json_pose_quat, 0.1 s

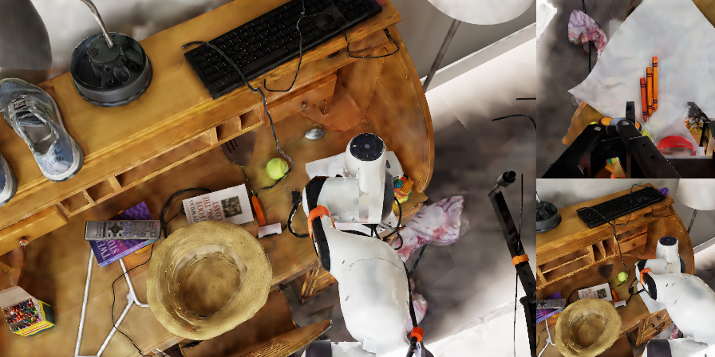R 474 -564 128, -6 -12 -99, 93 35 -9, 45. Camera 255 -60 1403, 30 -27 -91, -66 -75 0
{"arm": {"position": [0.474, -0.564, 0.128], "rotation": [0.011, 0.566, 0.822, -0.065], "gripper": 0.045}}

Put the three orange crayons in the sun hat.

{"arm": {"position": [0.482, -0.581, 0.100], "rotation": [-0.002, 0.570, 0.821, -0.033], "gripper": 0.046}}
